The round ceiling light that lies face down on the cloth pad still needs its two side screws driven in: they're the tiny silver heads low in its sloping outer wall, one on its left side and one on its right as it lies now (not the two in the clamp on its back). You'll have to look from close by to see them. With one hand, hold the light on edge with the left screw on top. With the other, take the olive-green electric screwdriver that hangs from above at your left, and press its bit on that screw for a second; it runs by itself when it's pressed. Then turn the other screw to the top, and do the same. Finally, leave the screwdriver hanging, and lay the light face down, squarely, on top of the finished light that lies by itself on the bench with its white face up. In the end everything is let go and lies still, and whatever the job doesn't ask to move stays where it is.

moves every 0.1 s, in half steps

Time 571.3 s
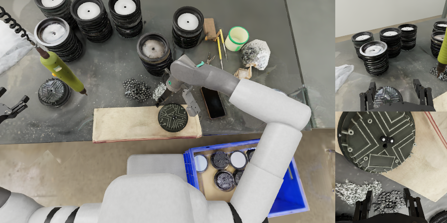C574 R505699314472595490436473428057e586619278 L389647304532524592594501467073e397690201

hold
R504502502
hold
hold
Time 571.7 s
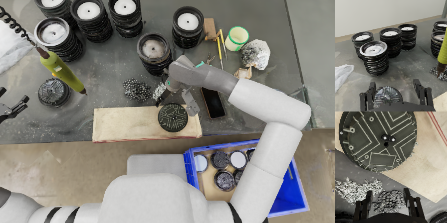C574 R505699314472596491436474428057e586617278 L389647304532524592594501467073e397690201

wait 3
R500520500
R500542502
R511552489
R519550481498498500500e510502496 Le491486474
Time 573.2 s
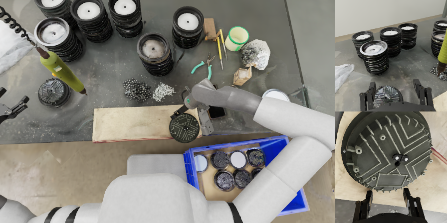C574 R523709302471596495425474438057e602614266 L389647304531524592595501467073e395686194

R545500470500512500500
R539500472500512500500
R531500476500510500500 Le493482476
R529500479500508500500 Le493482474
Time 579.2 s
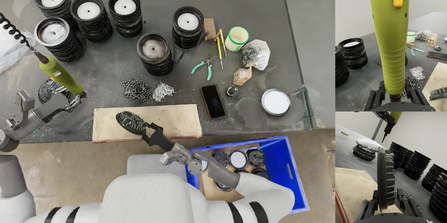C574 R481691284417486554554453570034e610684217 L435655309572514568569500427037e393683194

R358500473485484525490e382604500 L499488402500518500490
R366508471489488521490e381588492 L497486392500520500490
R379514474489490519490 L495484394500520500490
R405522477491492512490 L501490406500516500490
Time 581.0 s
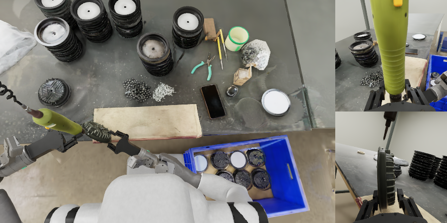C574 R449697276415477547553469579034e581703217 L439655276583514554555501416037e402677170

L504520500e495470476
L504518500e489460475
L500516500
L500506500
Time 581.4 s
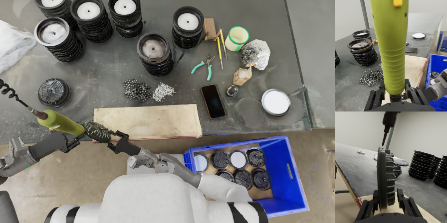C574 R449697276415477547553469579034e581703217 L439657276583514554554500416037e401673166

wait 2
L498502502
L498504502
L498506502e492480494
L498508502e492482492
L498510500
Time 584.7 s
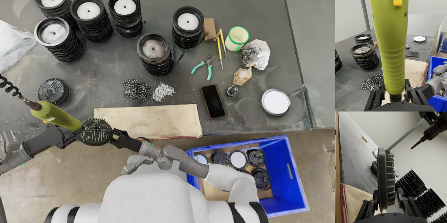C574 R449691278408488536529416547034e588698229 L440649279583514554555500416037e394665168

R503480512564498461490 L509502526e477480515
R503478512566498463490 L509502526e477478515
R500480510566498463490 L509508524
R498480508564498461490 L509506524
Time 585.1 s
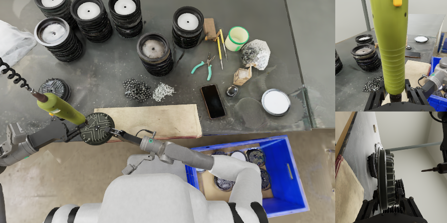C574 R450690280405500533501400503034e591693239 L442650284583514554555500416037e390662172

R498482508566498461490 L509504526
R498484506566496463490 L507502526
R498488506564496463490e498476542 L507502526
R496490504566496463490e492478538 L507502526
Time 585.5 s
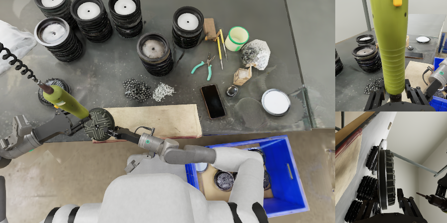C574 R450689283407512534473414458034e592687249 L444650289583514554555500416037e387661176

R494492502564498463490 L509504526
R494496500564498461490 L509504526
R492498498566496461490 L509504524
R492504496558496467490 L505506520
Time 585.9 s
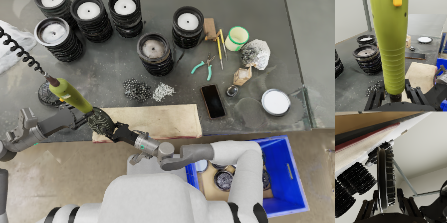C574 R450690284412521542453452426034e589682257 L446651294583514554554500416037e384659180

R494510496549496472490 L503510514
R496512496525496485490 L500514508
R496508498508498496490 L498518504
R500506500e500508494 L498512502
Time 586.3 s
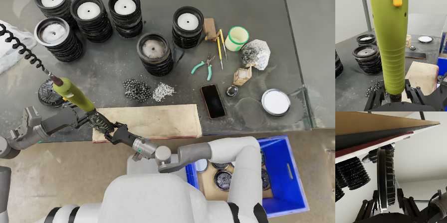C574 R449691283413522544451469419034e587680261 L447654295583513554554500416037e383659181

R500504500e500508492 L498506502
R500504500
hold
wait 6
L498508500
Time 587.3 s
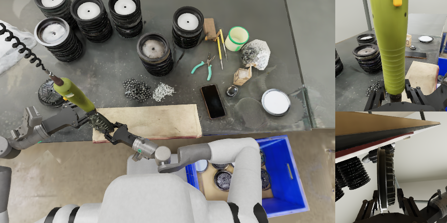C574 R449691283413522544451469418034e587681260 L446654296583514554554500416037e383659181

L496514500
L496518498
L498516498
L500510498
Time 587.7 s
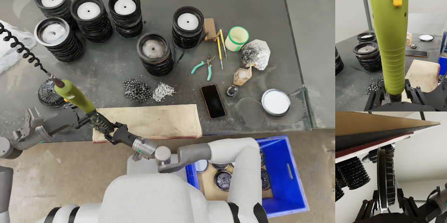C574 R449691283413522544451469418034e587681260 L446657296583513554555500416037e384659180

L502504498
hold
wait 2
L504504498
L504506498
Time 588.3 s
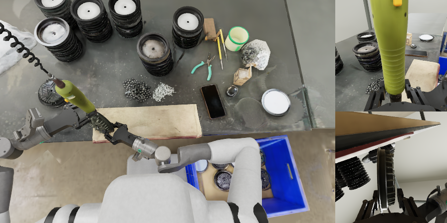C574 R449691283413522544451469418034e587681260 L446658295583514554555500416037e384659180

L502508498
L502508500
L502510500
L500510500
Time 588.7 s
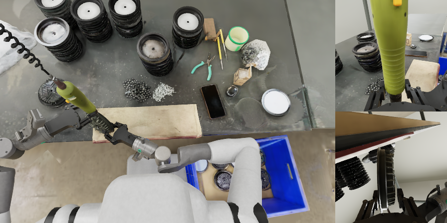C574 R449691283413522544451469418034e587681260 L446658295583513554554501416037e384659180

L500510500
L498510500
L498510500
L498510500
L498510500
L498510500
L498510500
L498510500
L498510500
L498510500
L498510500
L498510500
L498510500
R510492502494502506490 L498482502
R518484503487502511490 L496454502
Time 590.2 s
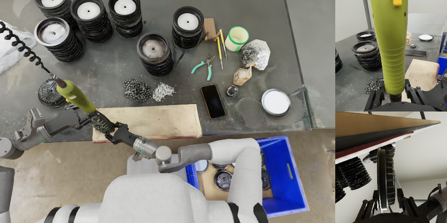C574 R450691284413522544451466420034e589681258 L446657295583514554555499416037e383659180

R548480504471506523490 L484460537500488502490
R572476504462508534490 L469484570502478502490
R602478507452512540490 L460510582500474500490
R620482506448514545490 L458516580500474500490
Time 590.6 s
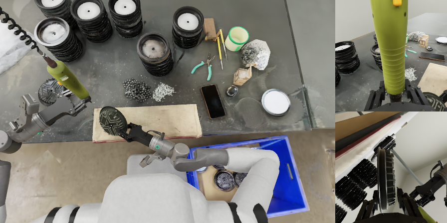C574 R463690284411516543457437435034e602679248 L441654307575514565565500424037e381657185

R631486510448516545490 L463516556500482500490
R631490514450516543490e591432395 L468512534500490500490
R633490517458518538490e575422404 L481506515500496500517
R635494519462522536490 L492502506500498500517
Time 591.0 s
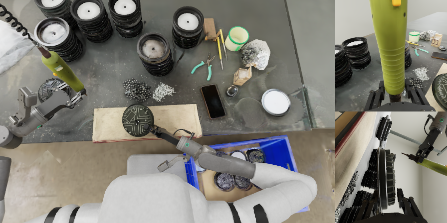C574 R493689287413505549479406473034e622663227 L434657315569514571572500430044e380656188

R637498521469524530490 L496496496500500500525
R637498519477526523490 L490496493500500500514
R639500525483528517490 L479494483500500500516
R640504527487530515490 L473496475500500500510
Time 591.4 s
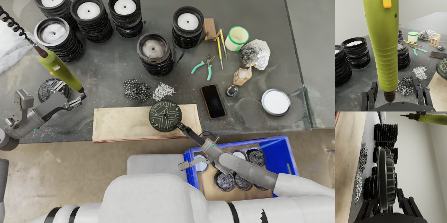C574 R521689291424500565494400493034e629642217 L432656312570514570571500430068e381657185

R639504525491530510490 L460492468500498500507
R637506519492528508490 L454492460
R639506515496526506490 L458492466e523524471
R641508511496526504490 L469494476e517520481
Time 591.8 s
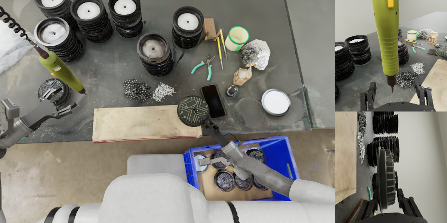C574 R546690295437499577500400499034e630628214 L426656305569514570571500430072e385660179

R640508505498526500490e491438512 L483492489
R638506501500524498490e491448516 L492496498
R636512497500522498490 L496498500
R640510501502524498490
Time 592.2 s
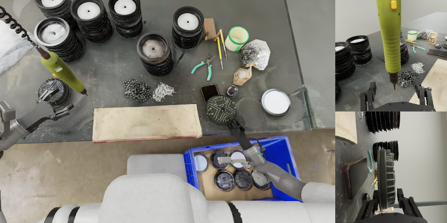C574 R580693296454500589501400500034e628617216 L424655304569514571571500430072e386662178

R640508501502524498490
R640506501502524498490
R640506501502524498490
R638506503502524498490
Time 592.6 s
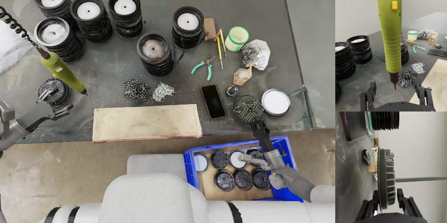C574 R609695296471500596501400500034e628616216 L424655304569514571572500430072e386662178

R636508503502524498490
R632506505502522500490
R615508508504520500490
R597514511504518498490
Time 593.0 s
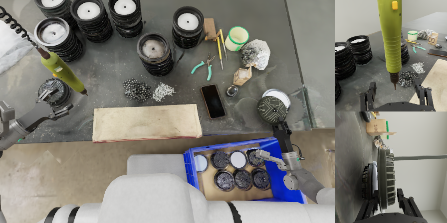C574 R635698297486501599501400501034e629620214 L424655304569514571572500430072e386662178

R567514513502512500490
R547512512502508500490
R520504507
R502498506
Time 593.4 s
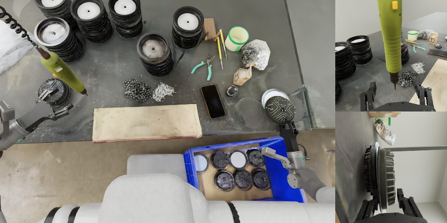C574 R644700298492501600500400501034e630624214 L424655304569514571572500430072e386662178

R496496504
R494496504
R494496504
R494496504
R496496504
R498496502
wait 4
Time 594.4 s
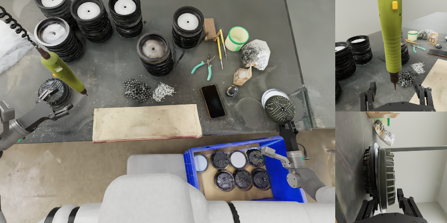C574 R643700298492500600501400500034e630624214 L424655304569514571572500430072e386662178

R500500500500500498514
R500502500500500498513
R501502488500500500510
R501502476
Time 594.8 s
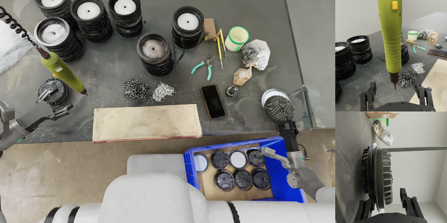C574 R643700297491499600500400499045e629624213 L424655304569514571572500430072e386662178

R504504452
R507500436
R506478458502504502500
R499460482502508502500e489474440
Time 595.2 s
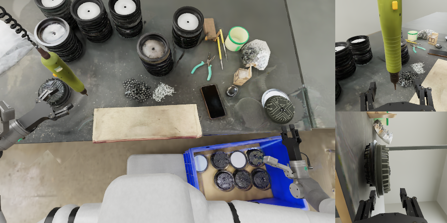C574 R644698288492500600500400500045e629623205 L424655304569514571572500430072e386662178

R495474512e492486456
R498486534
R498496538
R498500534
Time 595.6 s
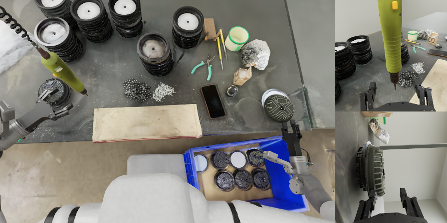C574 R643695294494500600501400500045e628622201 L424655304569514571572500430072e386662178

R498502532
R500502532
R499502528
R501502526
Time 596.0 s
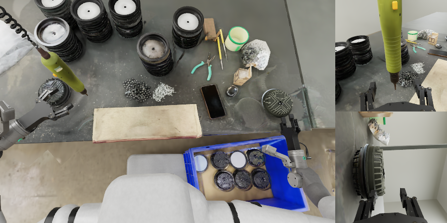C574 R643695300494499600501400499045e629623202 L424655304569514571572500430072e386662178

R501502516
R502502506
hold
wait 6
R499494488500500500507
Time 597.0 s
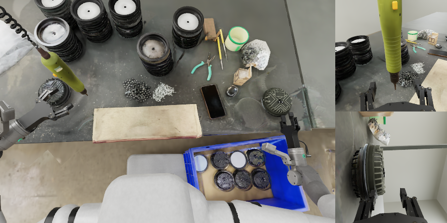C574 R643695301494499600500400500046e629623202 L424655304569514571572500430072e386662178

R501488478500500500507
R502478462500500500519
R500472450500500500515
R502476456500500500516
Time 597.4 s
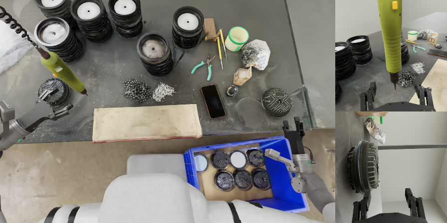C574 R644690294494499600499400499066e627619198 L424655304569514571572500430072e386662178

R500482466498500502508
R497492482498500502505
R498498494
hold
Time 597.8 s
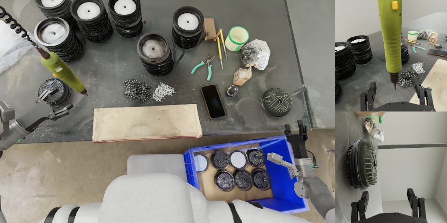C574 R644689291495500600500400500072e626617196 L424655304569514571572500430072e386662178

hold
hold
hold
hold
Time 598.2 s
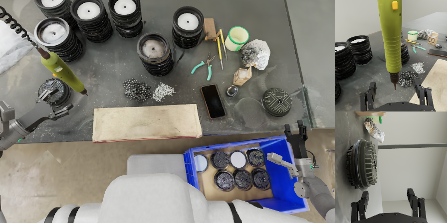C574 R644689291495500600500400500072e626617196 L424655304569514571572500430072e386662178

hold
hold
hold
hold
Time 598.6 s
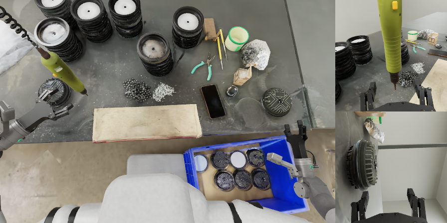C574 R644689291495500600500400500072e626617196 L424655304569514571572500430072e386662178

hold
hold
hold
hold
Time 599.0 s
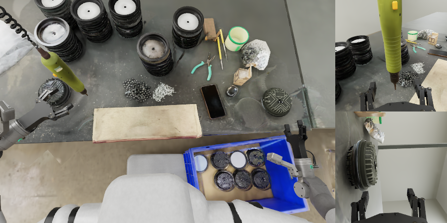C574 R644689291494500600500400500072e626617196 L424655304569514571572500430072e386662178

done
